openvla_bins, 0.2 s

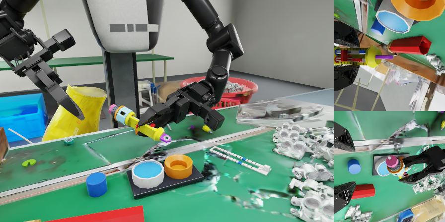R -231 13 538, 67 74 -1, 20 -19 -96, 61. L -67 45 535, -70 40 -59, 15 -73 -66, 33. Camera 366, -2 -94 -34

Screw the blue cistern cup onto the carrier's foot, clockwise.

128 134 122 135 127 138 170 128 128 128 128 128 128 46
